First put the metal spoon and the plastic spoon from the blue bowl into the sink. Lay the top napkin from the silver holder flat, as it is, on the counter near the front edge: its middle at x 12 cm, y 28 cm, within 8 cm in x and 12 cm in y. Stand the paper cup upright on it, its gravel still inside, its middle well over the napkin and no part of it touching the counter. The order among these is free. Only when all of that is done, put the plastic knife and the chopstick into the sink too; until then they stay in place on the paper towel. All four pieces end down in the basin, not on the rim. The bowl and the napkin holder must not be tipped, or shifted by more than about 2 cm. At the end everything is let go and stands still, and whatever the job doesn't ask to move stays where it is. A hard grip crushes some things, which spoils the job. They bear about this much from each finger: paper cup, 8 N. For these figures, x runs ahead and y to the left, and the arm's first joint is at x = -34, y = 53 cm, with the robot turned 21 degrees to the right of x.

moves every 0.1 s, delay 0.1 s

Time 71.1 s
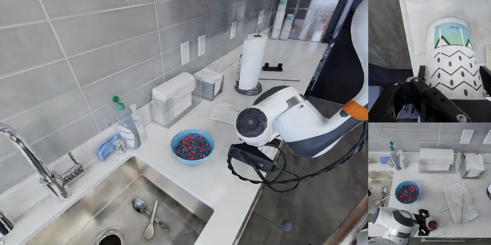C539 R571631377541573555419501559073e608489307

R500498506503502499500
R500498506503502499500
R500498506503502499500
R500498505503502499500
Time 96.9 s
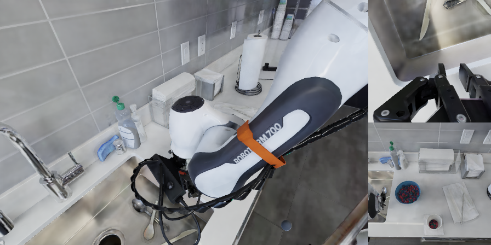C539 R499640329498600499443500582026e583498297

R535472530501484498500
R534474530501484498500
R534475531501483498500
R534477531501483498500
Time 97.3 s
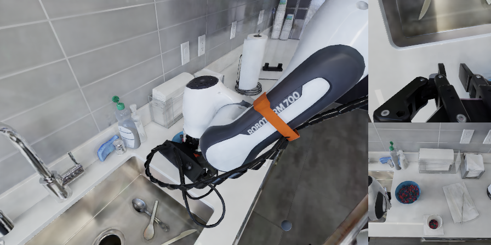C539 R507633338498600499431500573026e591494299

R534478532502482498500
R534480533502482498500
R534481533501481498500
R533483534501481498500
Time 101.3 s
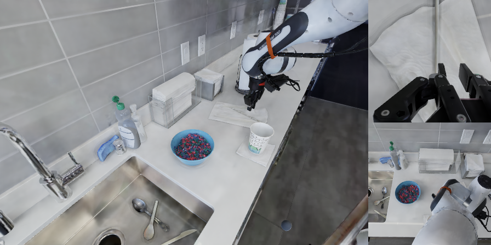C539 R578633433500600500423500436026e602505334

R502513515
R501512515
R501512514500498500500
R499510512
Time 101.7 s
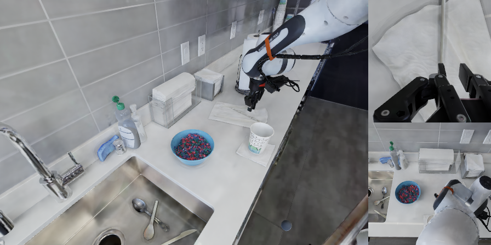C539 R579635434500600500423500436026e602507335

R498508510
R498506510
R498505510
R498505510
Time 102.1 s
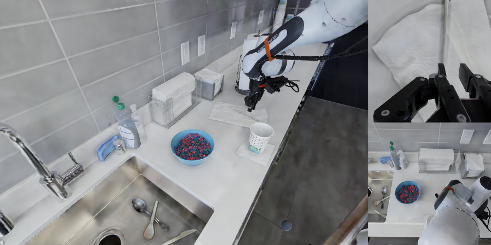C539 R580636435500600500424500435026e602508336

R498505509
R498505508
R499504506
R500503504
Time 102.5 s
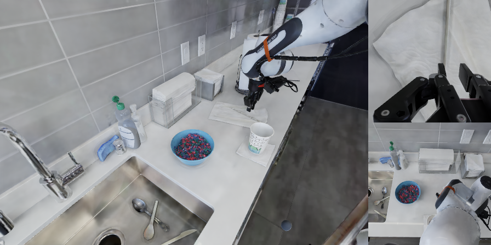C539 R579637437500600500424500435026e602509337

hold
hold
R500498498
R500498498
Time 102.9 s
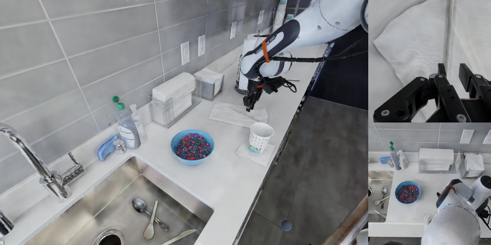C539 R579638438500600500424500435026e601510339

R501498498
R501498498
R501498498
R501498498
R501498498
R501498498
R501506497
R502512496
R502515496
R502518497
R501519499
R501519501
R501516502
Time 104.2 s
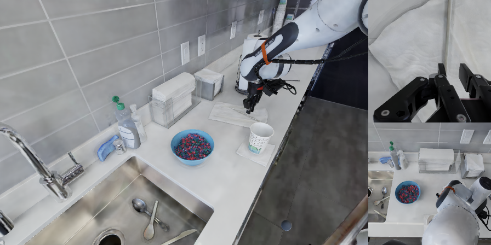C539 R579641436500600498424499435026e601511339

R500516503
R500516503
R500514504
R500513504
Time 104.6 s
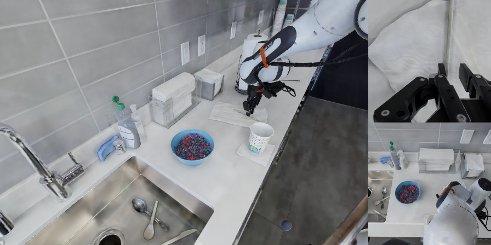C539 R580644436501600498424499434026e601512340

R500512504
R499510504
R499509504
R499508504
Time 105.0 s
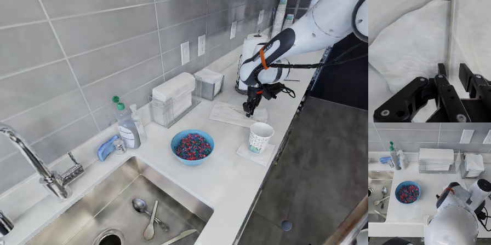C539 R580645436501600498425499434026e600513341

R499507504
R499507503
R499505501
R499502500
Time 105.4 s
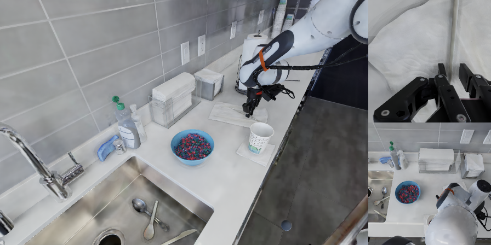C539 R580647437501600500425500434026e600514341

hold
hold
hold
hold
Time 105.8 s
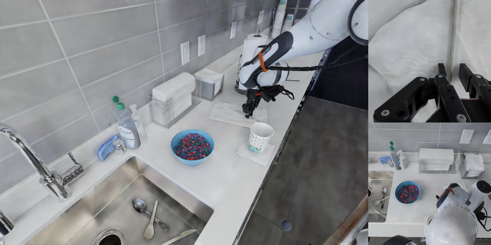C539 R579647437500600500424500435026e600514342

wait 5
R500498499499499500474
R500499499499499500474
R500499499499499500477
R500499499499500500488
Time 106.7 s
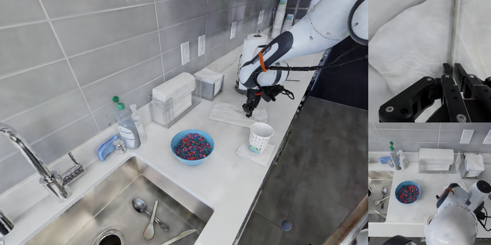C539 R579647437500600500425500434008e600514342

hold
hold
hold
hold
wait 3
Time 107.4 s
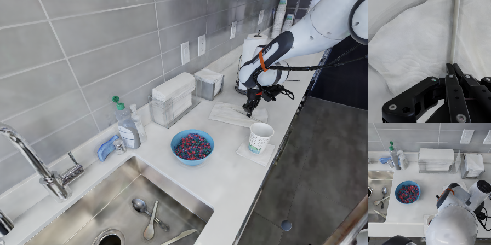C539 R579647437500600500425500434004e600514342

hold
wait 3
R500493501
R500486501
R493475497
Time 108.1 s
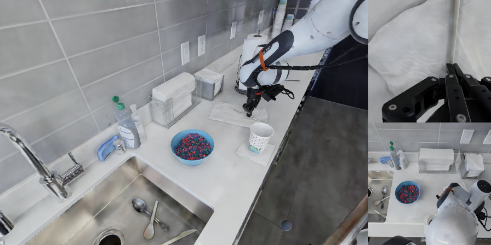C539 R579646437500600499425499434004e600514341

R486466493
R477465487
R469467482
R465473477501500497496
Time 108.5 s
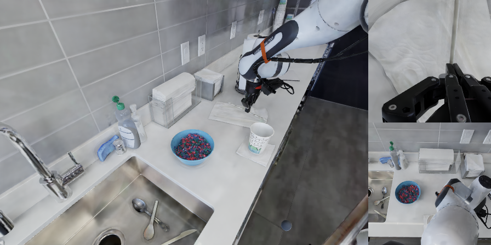C539 R575638436498600499425497434004e601510338

R464479474501499497496
R465483472501499497496
R466485472501500497496
R467486472501500497496
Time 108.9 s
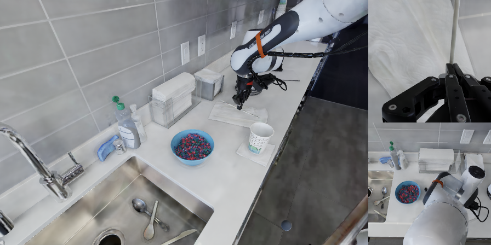C539 R562630430498600499426498432004e599506333

R468486472501500497496
R468486471
R468486471
R468487471501500497496
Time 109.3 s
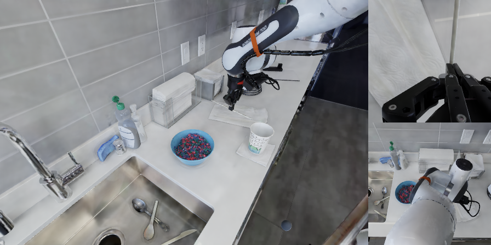C539 R550626423498600499427498431004e597504329

R468488471
R468489470
R468490470501500498496
R468491470501499498496
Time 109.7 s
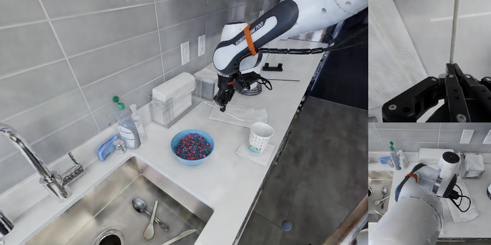C539 R538621415498600498428497430004e595502325

R469492470502499497496
R469493469502499497496
R469494468502500497496
R469495467
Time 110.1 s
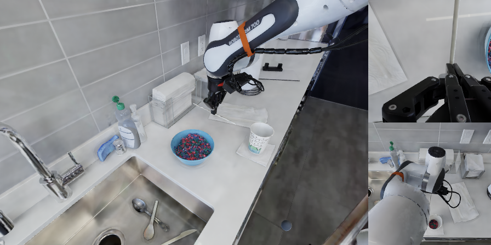C539 R526618406498600498430497429004e593501321

R470496467502500498496
R471497467502500498496
R472498466502499497496
R473500465502499497496
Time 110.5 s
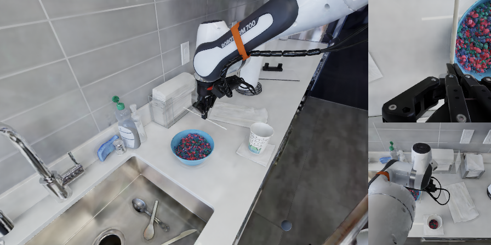C539 R515617396498600498431497428004e591500318

R473501464502499497496
R474503464
R475504464
R476506463502500498496
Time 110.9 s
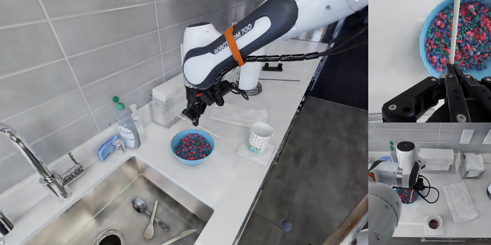C539 R506616385499600498433498426004e589500315

R476508463
R477511463502499498496
R477514463502499498496
R478517463503499498496
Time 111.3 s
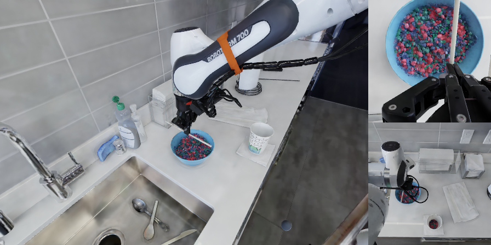C539 R497617373499600497434497425004e587500312

R477520464503500498496
R477524465503500499496
R476527465503500500496
R476529467504500500496
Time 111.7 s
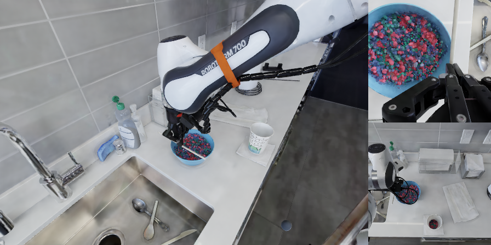C539 R491619360500600496435497424004e584501309

R476531467504500500496
R476532467504500500496
R476533467504500501496
R476535468504500501496
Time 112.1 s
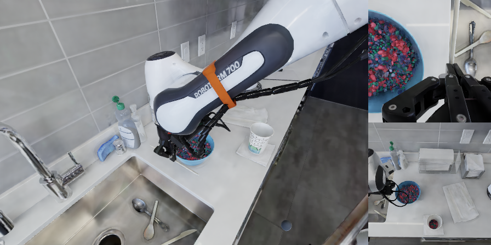C539 R485625348501600496436498423004e580503307

R477536469504499501496
R478537469504499501496
R477537469504500501496
R477538470504500501496
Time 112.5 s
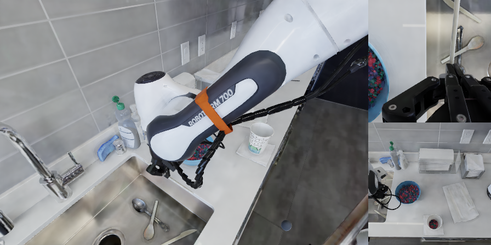C539 R480633337501600497438498422004e575506305

R476539470504500501496
R475540471503500501496
R475541471503500502496
R475543472503500502496
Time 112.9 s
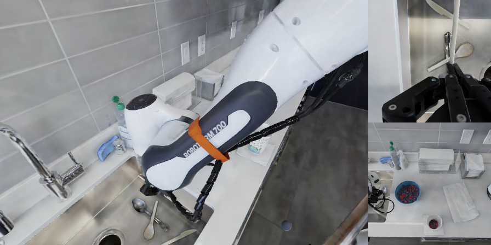C539 R475641326502600497439499421004e570510303

R476544472504500502496
R476545472504500501496
R476546472504500501496
R476548473503500502496
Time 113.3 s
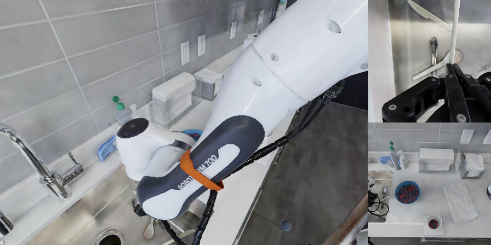C539 R471651317502600497439499421004e565516301

R477549474503501502496
R479552477503501502496
R480553479503501502496
R482555484503501502496
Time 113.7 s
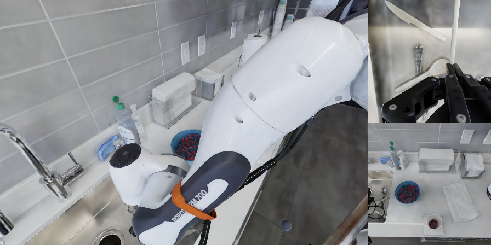C539 R467662308502600497439499420004e559524298

R484553488503500502496
R486546493504500502496
R488541497504500502496
R489535499503501502496
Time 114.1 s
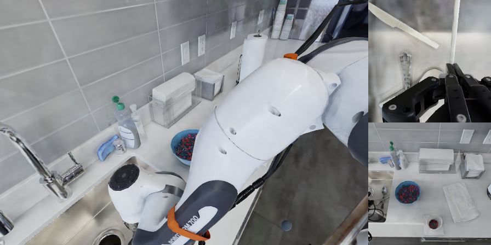C539 R465673304503600497439499420004e554532297

R490531500503501502496
R491528501503501502496
R492526500503500503496
R493524500503500503496
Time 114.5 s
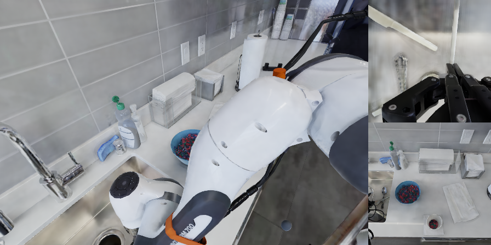C539 R464679303503600497439499421004e552537297

R494522500504500502496
R495521500503500502496
R495521500503500502496
R495521500503500502496
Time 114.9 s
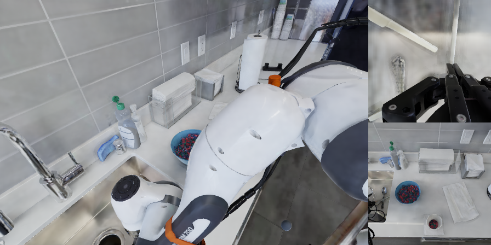C539 R464682303502600497439499421004e551540297

R495518500503500502496
R495516500503500502496
R495514500504500502496
R495513500504500502496
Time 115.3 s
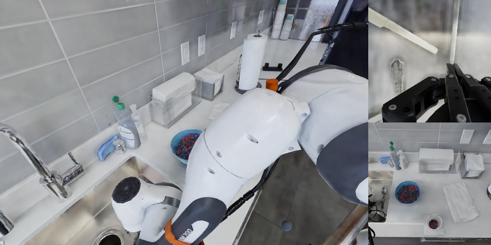C539 R464684303502600497439499421004e551541297

R496512500504500502496
R496512500503500502496
R497511501503500502496
R498509502
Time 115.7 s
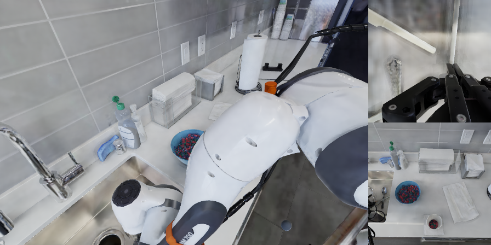C539 R463685303501600498439499421004e550542297

R499505503
R499500503
R499498502
R500497501
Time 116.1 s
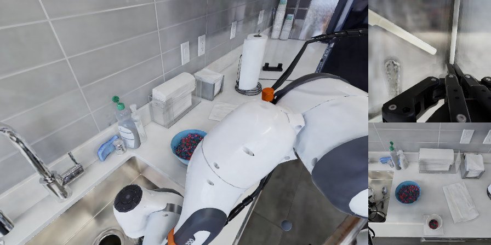C539 R462688303500600500439500421004e550544296

R501497501
R502498500
R503498499
R503498499
R503498499
R503498499
R503498499
R503498499500500499540
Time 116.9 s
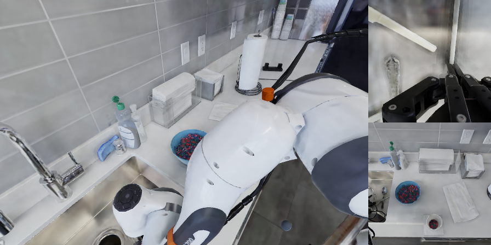C539 R462687304500600500439500421004e550544296

R503497499500500499540
R503493499500500499540
R503489499500500499540
R503475499500500499534
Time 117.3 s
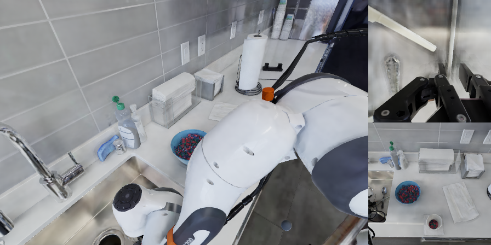C539 R462687304500600500439500421030e550544296

R504462499500500499524
R506452499499500498514
R507447498
R509445498
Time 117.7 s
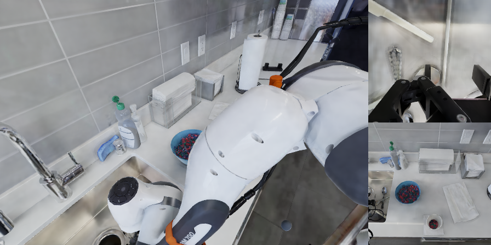C539 R460678304499600501439500421060e552538296

R509446497
R510448496
R510449496
R510450496
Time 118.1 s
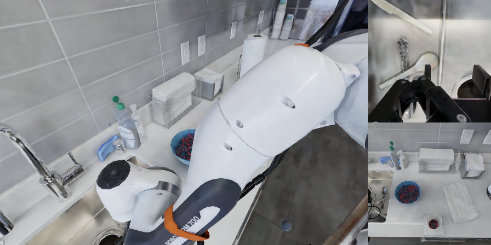C539 R460663304499600501439501421060e556528295

R509450496
R509450497
R508449497
R508457497
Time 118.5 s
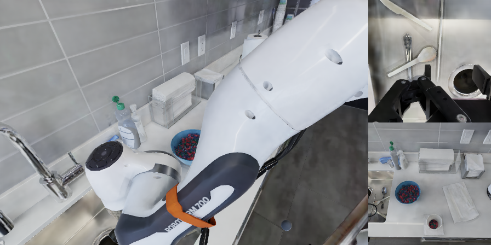C539 R461648304500600501439501421060e561519295

R507465496
R507479496
R506490496
R505498496
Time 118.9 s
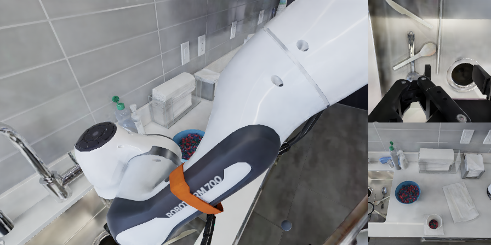C539 R461638304500600501439501421060e565514294

R504500496
R503500496
R502499497
R501498498
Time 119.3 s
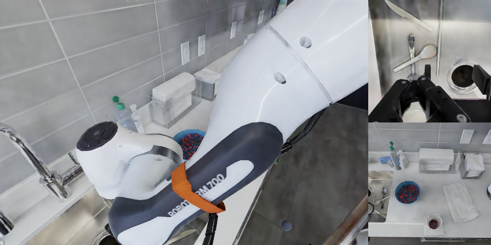C539 R462638304501600501439501421060e566513295

R500498499
hold
hold
hold
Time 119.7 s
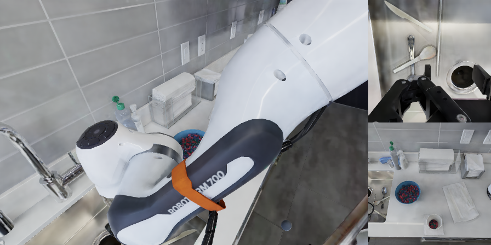C539 R462638304501600500439500421060e566513295

hold
hold
hold
hold
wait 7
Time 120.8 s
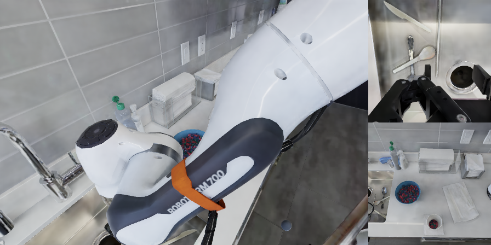C539 R462637303501600499439500421060e566513295

hold
hold
hold
hold
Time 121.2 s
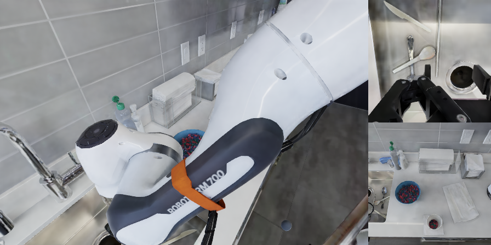C539 R462637303501600499439500421060e566513295

done
